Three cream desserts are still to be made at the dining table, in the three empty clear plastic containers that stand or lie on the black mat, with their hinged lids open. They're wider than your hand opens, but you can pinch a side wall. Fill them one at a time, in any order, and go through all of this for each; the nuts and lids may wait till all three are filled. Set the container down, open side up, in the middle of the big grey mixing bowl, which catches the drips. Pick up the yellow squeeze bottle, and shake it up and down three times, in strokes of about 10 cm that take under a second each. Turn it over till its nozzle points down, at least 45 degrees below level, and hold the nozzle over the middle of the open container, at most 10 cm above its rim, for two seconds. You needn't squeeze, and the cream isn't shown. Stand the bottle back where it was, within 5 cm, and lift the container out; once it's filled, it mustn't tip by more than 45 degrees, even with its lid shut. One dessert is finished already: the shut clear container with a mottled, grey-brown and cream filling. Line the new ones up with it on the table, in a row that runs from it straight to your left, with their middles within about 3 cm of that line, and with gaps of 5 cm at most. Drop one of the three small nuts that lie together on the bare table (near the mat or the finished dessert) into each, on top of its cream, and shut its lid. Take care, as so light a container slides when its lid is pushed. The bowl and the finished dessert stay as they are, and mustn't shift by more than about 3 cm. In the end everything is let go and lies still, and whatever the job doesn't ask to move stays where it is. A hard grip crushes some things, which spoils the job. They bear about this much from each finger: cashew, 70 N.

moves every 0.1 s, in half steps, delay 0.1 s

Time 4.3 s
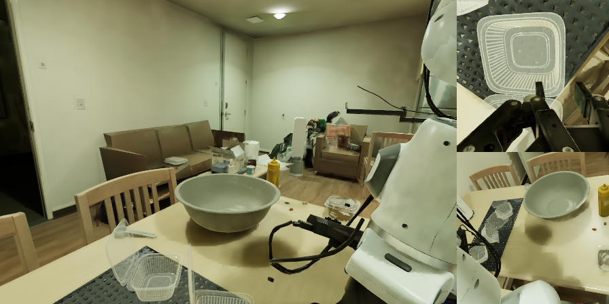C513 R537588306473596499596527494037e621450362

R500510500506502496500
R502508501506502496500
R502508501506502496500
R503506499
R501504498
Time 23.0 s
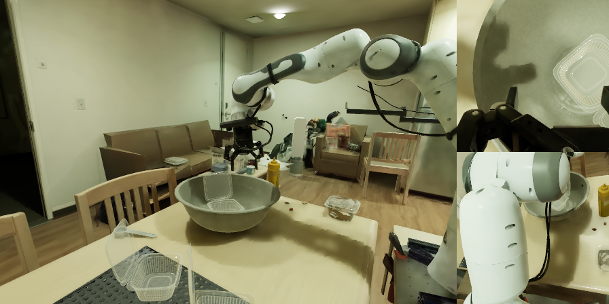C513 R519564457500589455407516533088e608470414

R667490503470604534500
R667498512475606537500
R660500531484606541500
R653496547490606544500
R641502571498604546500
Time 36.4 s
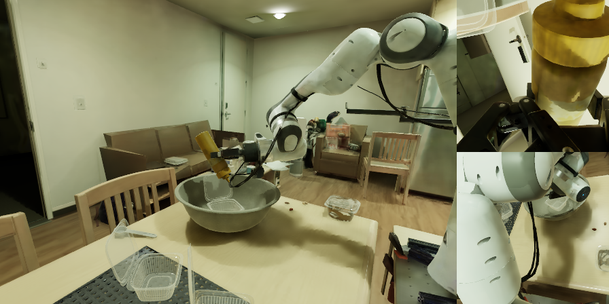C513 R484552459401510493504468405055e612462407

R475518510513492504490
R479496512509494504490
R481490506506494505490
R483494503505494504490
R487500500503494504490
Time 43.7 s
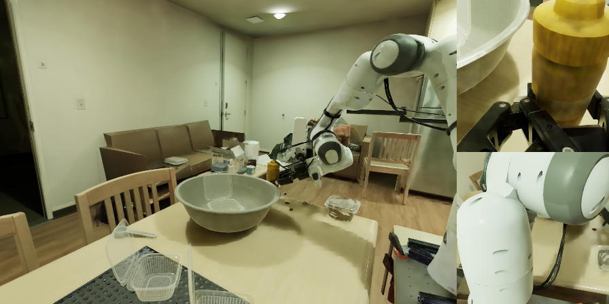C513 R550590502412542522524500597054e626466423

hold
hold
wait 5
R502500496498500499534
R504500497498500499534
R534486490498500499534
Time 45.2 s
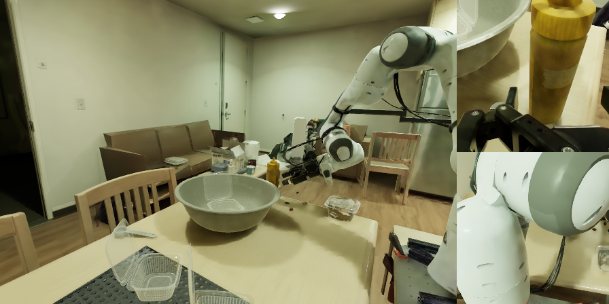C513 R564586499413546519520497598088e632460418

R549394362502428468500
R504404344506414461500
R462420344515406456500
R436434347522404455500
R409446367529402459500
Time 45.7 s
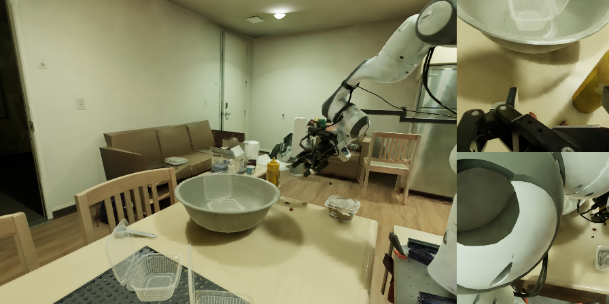C513 R571570476425564482469490595088e640449401

R391452389534402461500
R375458437540402468500
R366464475544402473500
R361478517545402480500
R357494548546402487500
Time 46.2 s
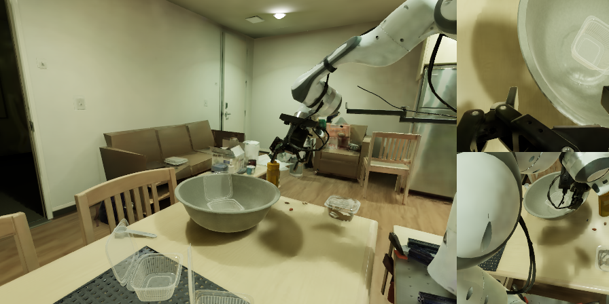C513 R549561457460585465416481551088e635448394

R358530560546398493500
R359560563547396500500
R373608547542404505500
R383644534539412510500
R412654517528436507500
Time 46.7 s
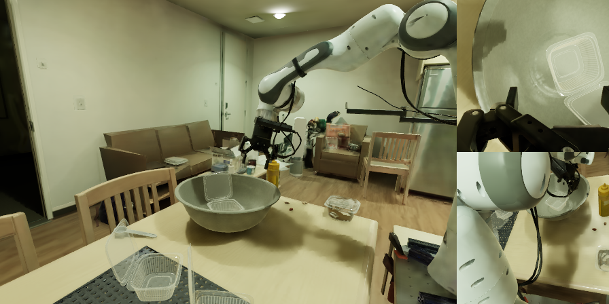C513 R524566463478594475404474486088e620456404

R437648507518456504500
R460600509511476501500
R477552515509486500500
R487518518507492499500
R490500515507494499500
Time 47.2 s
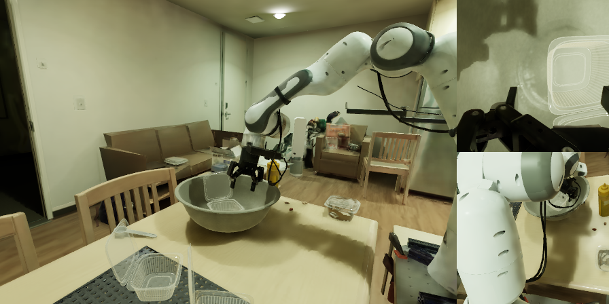C513 R515587462480595478411473464088e610466411

R493500514505496498500
R497502512505496498500
R498504508
R497506505
R498508504
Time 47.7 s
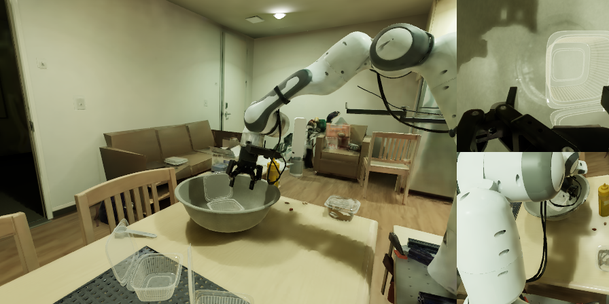C513 R514586463480596479412473461088e610466411

R498506504
R501504503
hold
hold
hold
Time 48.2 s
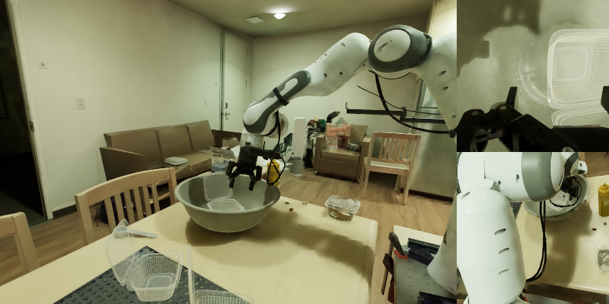C513 R514587464481596480412474461088e609467411

hold
hold
R496522494500500500460
R493544488500500500460
R487572480500500500460
R485592475498500499462
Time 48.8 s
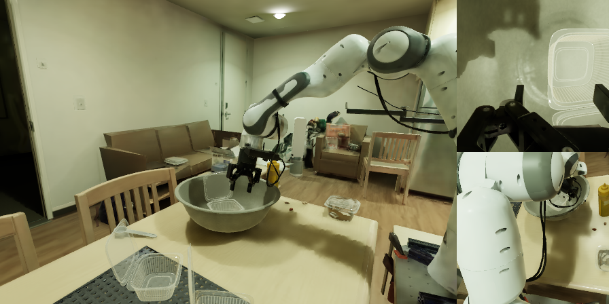C513 R514590463481596480412474461070e608468412

R487588476498500499472
R487574480498500499482
R489550486499500502491
R488532492
R489514495
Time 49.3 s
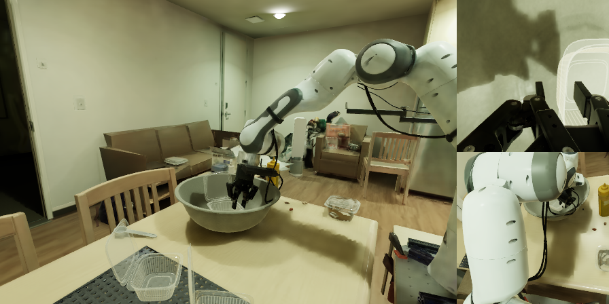C513 R512604460482596480411476460037e603474414

R491506496
R493500497
R493498497
R494500495
R494500495
R495500496
R497500496
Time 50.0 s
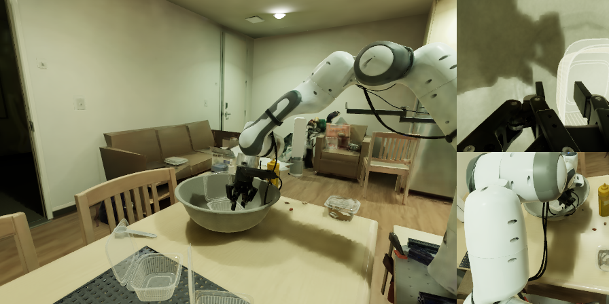C513 R511606460482596481412476460037e602475414

hold
hold
hold
hold
hold
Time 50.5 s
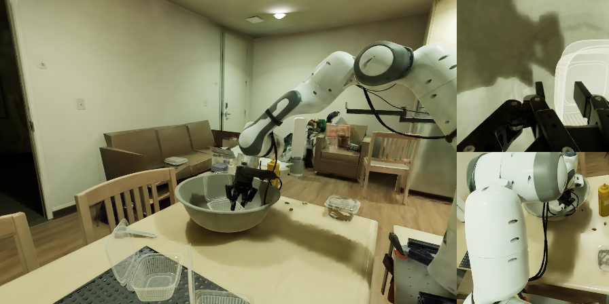C513 R511606459481596480412475460037e602475414

hold
hold
hold
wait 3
R500500500500500500463
R500500500500500500463
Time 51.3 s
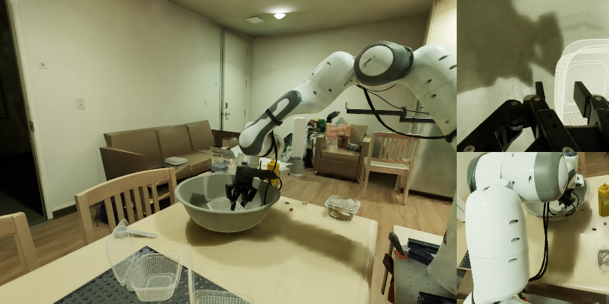C513 R511606459481596480412474461036e602475415

R500500500500500500466
R500500500500500500476
R500500500500500500486
R500500500500500500495
hold
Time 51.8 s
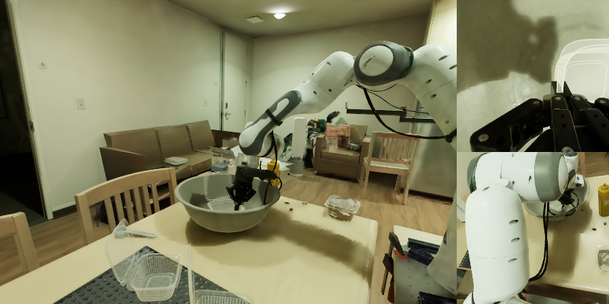C513 R511606459481596480412474461003e602475415

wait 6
R500472500
R500442500
R512392497500492500497
R527348491499482497497
R562326481497456496497
R594320477498432495497
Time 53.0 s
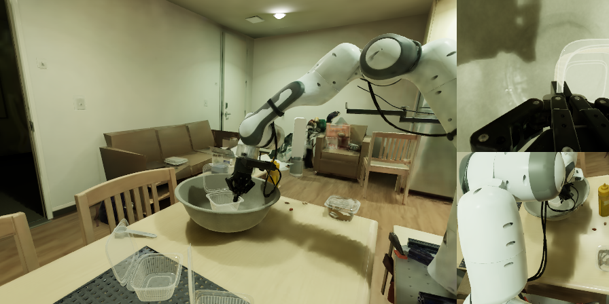C513 R510594460480596479415473456003e606470412

R627338473501410494497
R649358468503398495497
R666388460503392493497
R677408455503390493497
R688442451503388493497
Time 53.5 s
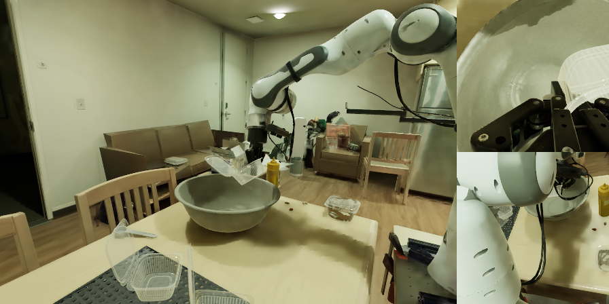C513 R529566456494596472453472416003e619457404

R696468448503386495497
R697504447503386495498
R697530447504386495497
R687558449504388495497
R677576452506388496497
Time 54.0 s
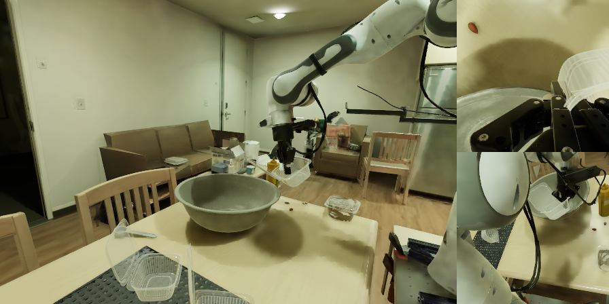C513 R556563450512596474514472405003e630449395

R659600461507390499497
R645616466508394502497
R615626474508416502497
R589630481506438501497
R557612492506462501497
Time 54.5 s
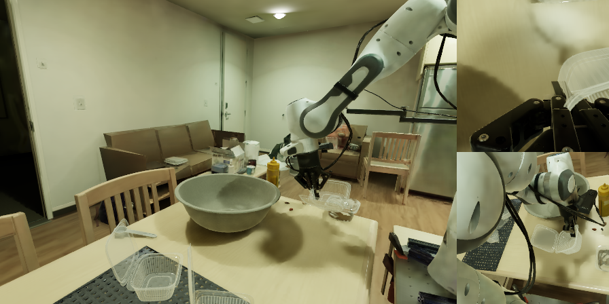C513 R582584442526596488570472434003e635446388

R532596502504478500497
R515574510503490499497
R506556514
R506540516
R502528519
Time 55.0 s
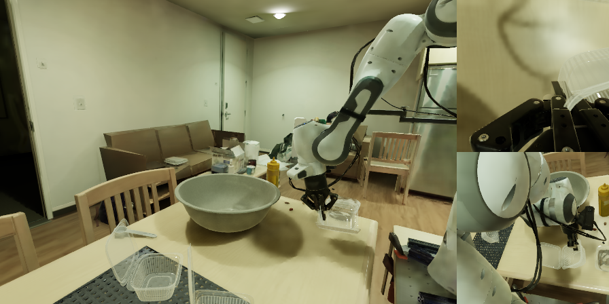C513 R589603439527596492580473447003e630449395

R502514519506502501497
R499506520507502499497
R502500519507502499497
R502498519507502499497
R502496519507504499497
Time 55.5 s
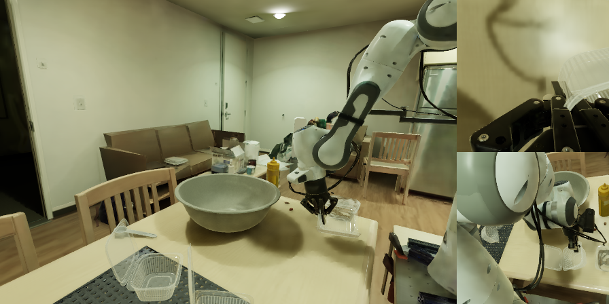C513 R589606439527596492581473448003e628451398

R502496519507504499497
R502498514505504498497
R500498509
hold
hold
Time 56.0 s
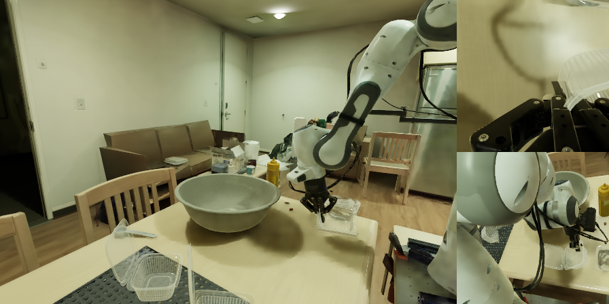C513 R589605441527596494580474446003e629451398

hold
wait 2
R502502501496500505497
R502502501490502506497
R505502503481504515497
R505504504472506522497
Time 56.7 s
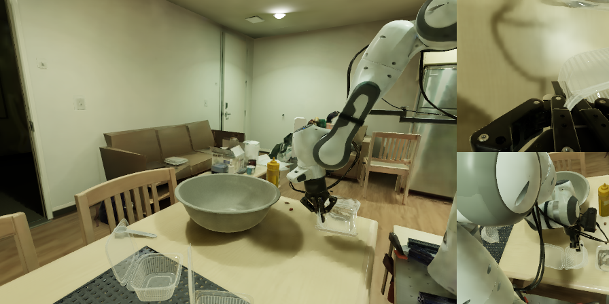C513 R590606442527596493579474445003e629451399

R502506501467506526497
R496508498464508529497
R490510488464506529497
R485510481461506530497
R483508476463504526497
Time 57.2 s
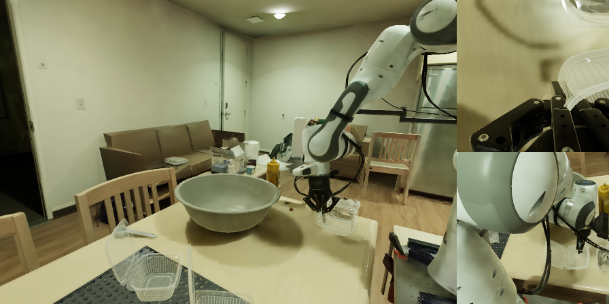C513 R591607443511596474579476443003e631452403

R481506475465504525497
R482504478469502523497
R484502479474500521497
R485500481479500516497
R486498482484498515497
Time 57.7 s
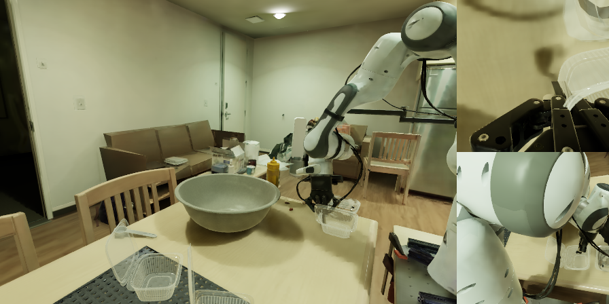C513 R590609441499591459579476443003e632454409

R486496482488498512497
R486496482489496508497
R486496482492496507497
R486496482492496507497
R490494488493498505497
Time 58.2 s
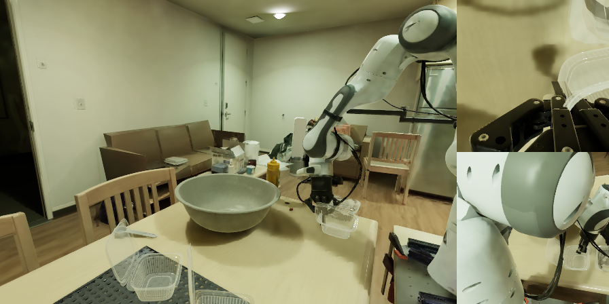C513 R590609440496590456579476444003e633455411

R495494496496498505497
R499494502
R499496502
hold
hold
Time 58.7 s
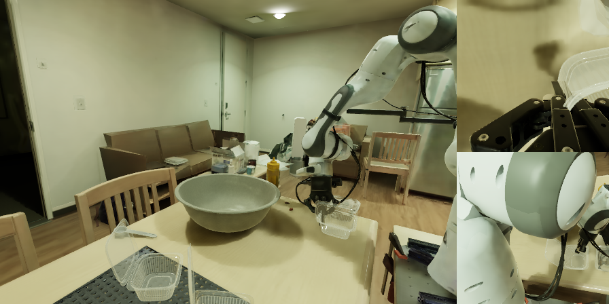C513 R589609439494588453581476446003e633455412

hold
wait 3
R503498499500502500536
R502498501500502500536
R504470515501500498533
R506444529501500498524
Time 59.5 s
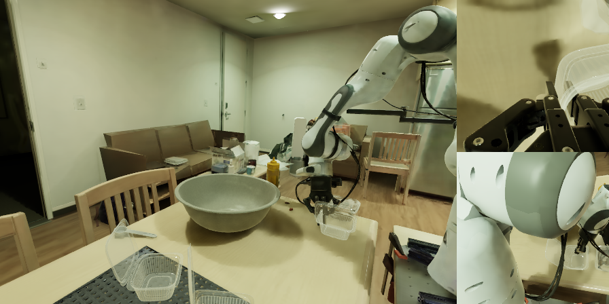C513 R588609439494588453581477446015e633455412

R505410554504502500515
R507388572508502497506
R489394601530510497500
R468412620552518494500
R439454630564522491500
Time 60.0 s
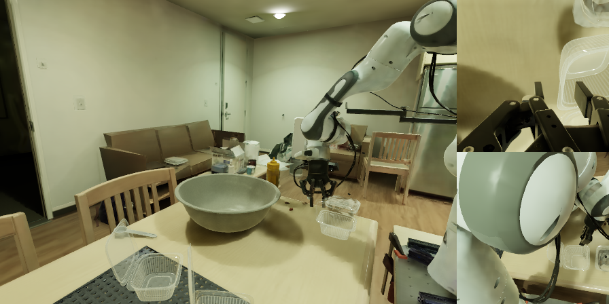C513 R586594451491591459580482442039e636452405

R416492633569524491500
R413530611547518494500
R420556592529512496500
R448556566512506497500
R471546550507504499500
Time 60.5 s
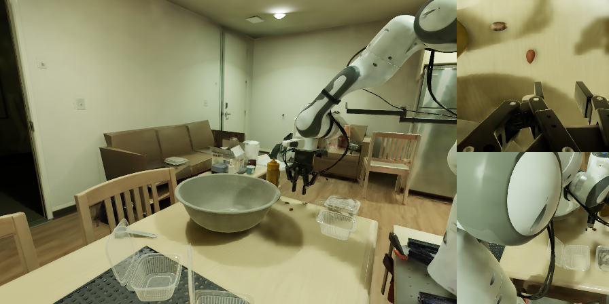C513 R573591470491599488573499432039e634451403

R485532535505504498500
R490518524505504498500
R493510519508502497500
R494508517508502497500
R495508511505502498500
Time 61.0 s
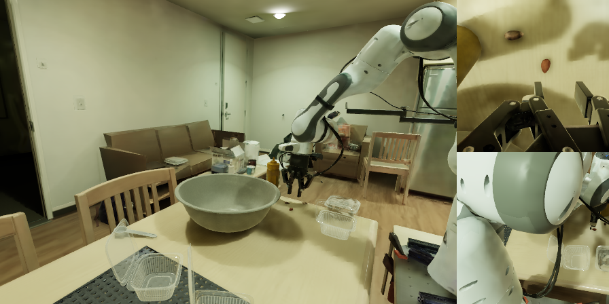C513 R571595475491599489573499431039e631455409

R495508506
R496506503
hold
hold
hold
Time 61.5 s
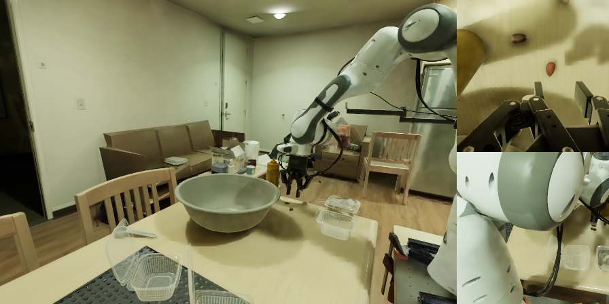C513 R571596476492599491572500431039e630455410

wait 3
R501520498
R499542497
R497558496
R495568496
R497562496
R496552498
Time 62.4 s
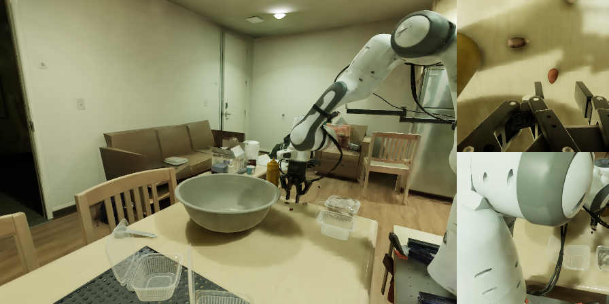C513 R570603475492599491572500431039e628458414

R496536503
R496526505
R496518505
R496516503
R497512501
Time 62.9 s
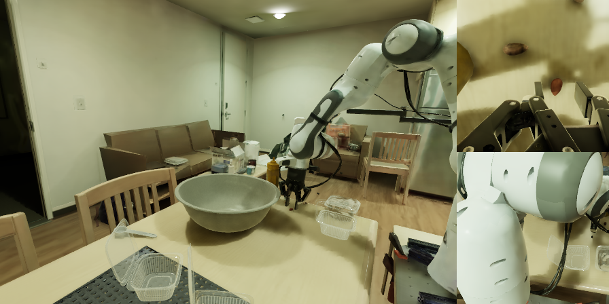C513 R570610475492599491572500431039e626461418

R497510501
R499508502
R499504502
hold
hold
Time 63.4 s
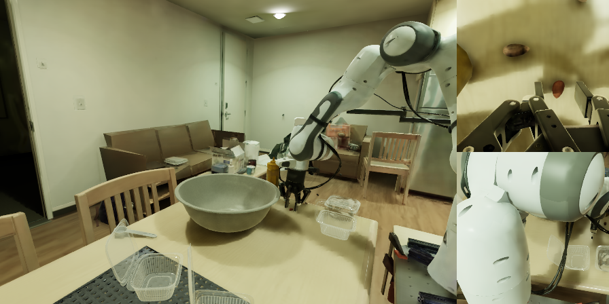C513 R570611475492599491572500431039e626462418

hold
R500502500500500500461
R500502500500500500461
R500502500500500500464
R500500500500500500474
R500500500500500500484
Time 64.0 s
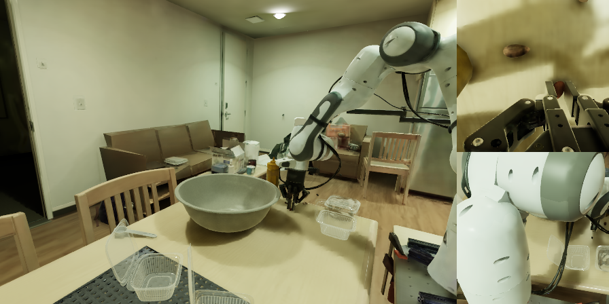C513 R570611475492599491572500431014e626462418

R500500500500500500488
R500500500500500500488
R500500500500500500488
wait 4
R502474496
R505450494
R531420459
R555396422
R589390376496490500490
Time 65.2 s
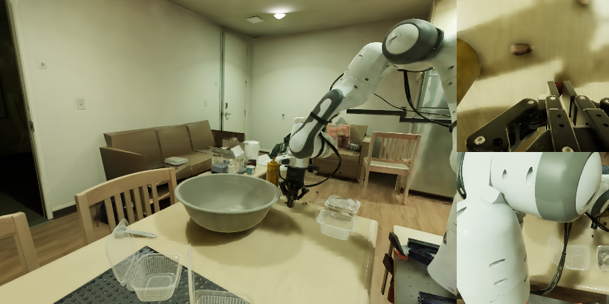C513 R569608476491599492572501431012e626461417

R611392345492482503490
R630414328491472505490
R642434322491468505490
R638472331494472504490
R627502344496478503490
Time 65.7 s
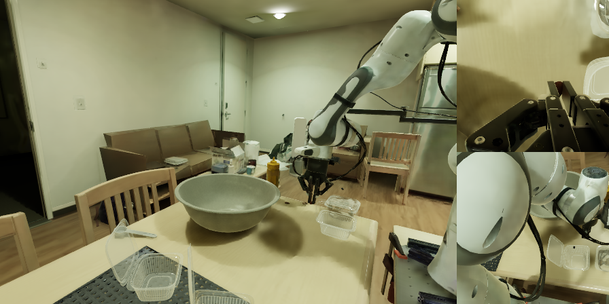C513 R585594453491599488579500439012e637447394

R592530384496486503490
R558550426501490503490
R530554461503492504490
R512556479501494503490
R506540487
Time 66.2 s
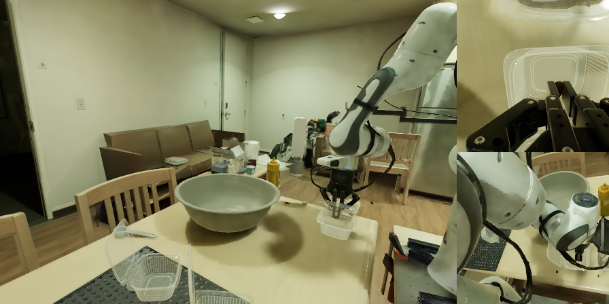C513 R599600437492599486583499444012e641445384

R502526492
R499512493
R497502496500496504490
R496498498500496504490
R496498498500496504490
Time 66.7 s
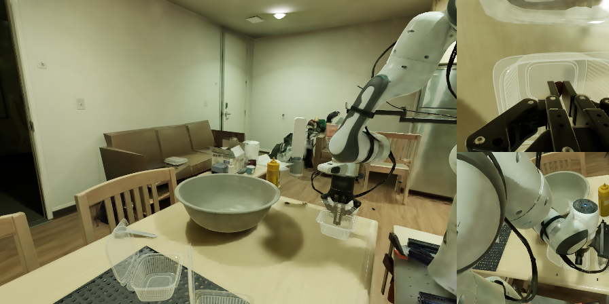C513 R600604436492599486583498444012e639446389

R496498498
hold
hold
hold
hold
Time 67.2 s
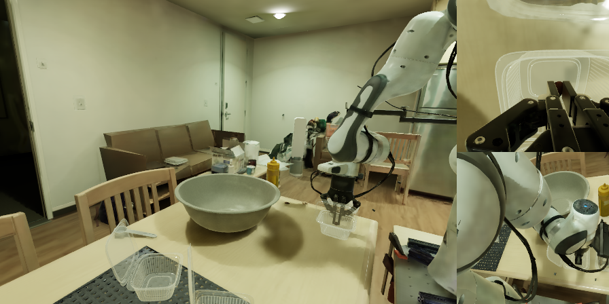C513 R599604436491599485584500445012e639446389

hold
hold
R504498500500500500519
R503496499500500500519
R503496499500500500518
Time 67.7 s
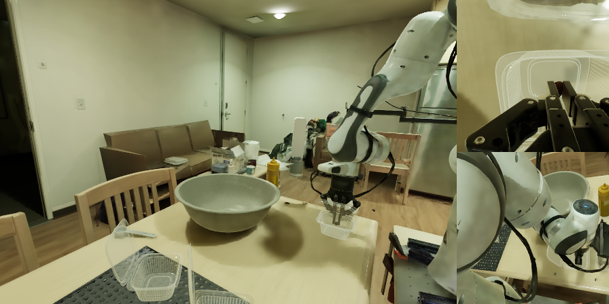C513 R599604436491599485584500445013e639446388

R503496499500500500516
R500464496500500500507
R497430492
R491386482496500503500
R490352475495500502500
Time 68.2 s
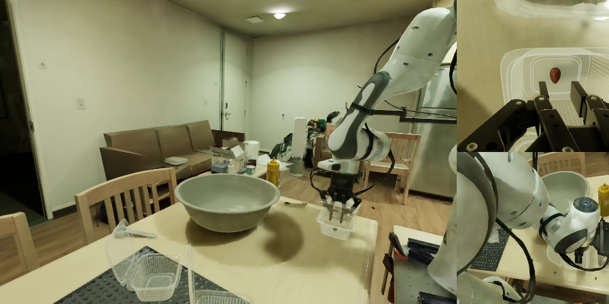C513 R598600436490598485584501446030e641445384

R486334460489502504500
R485328448487502505500
R474346425483502507500
R461368406479502507500
R441410378475502510500
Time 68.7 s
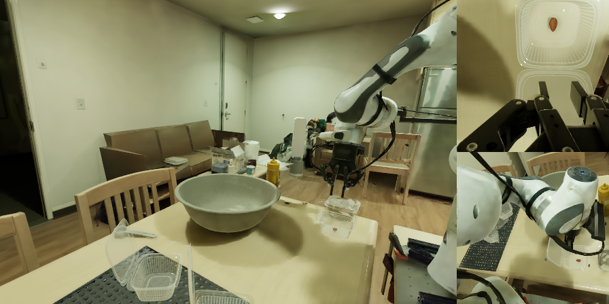C513 R593573429484596478585502448030e653444358

R425444361469504514500
R430490368472504513500
R443524384474504507500
R470554419481504502500
R486570455489504499500
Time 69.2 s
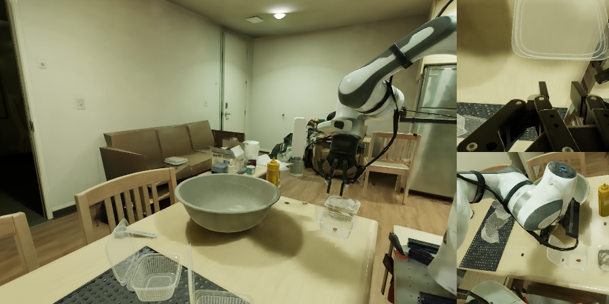C513 R581565410476591466586503449030e661447350

R503566490495504497500
R511556510
R517538524
R519522534
R525510541
